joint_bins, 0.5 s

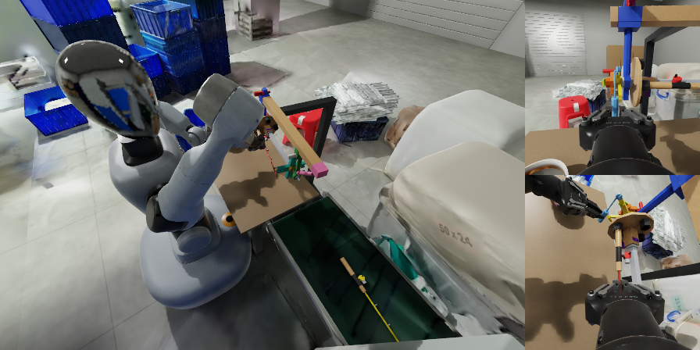R joints -99 -81 79 123 118 -27 23, 450 68 629, 60 26 -75, 80 -20 57, 5. L joints 47 4 30 -134 -67 -25 -40, 475 283 575, 98 -13 -17, -13 -99 0, 15. Camera 75 -585 1304, 32 57 -76, 87 -49 0

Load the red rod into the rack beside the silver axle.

124 128 132 126 128 124 131 0 128 128 128 128 128 128 128 0
